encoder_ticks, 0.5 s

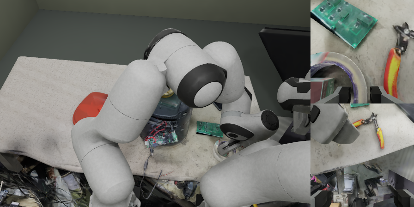R joints 36 -27 -79 -151 -41 138 -42, 324 -442 181, 0 0 -100, 98 -20 0, 77. L joints -53 32 -6 -126 41 151 -84, 281 -256 28, 23 16 -96, 56 -83 0, 23. Camera -315 5 971, 64 8 -77, 12 -99 0
2461,1745,1148,327,1578,3616,1569,77,1445,2413,1984,617,2520,3763,1087,23

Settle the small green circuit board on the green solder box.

2461,1745,1148,327,1578,3616,1569,78,1467,2344,1968,574,2515,3755,1159,25
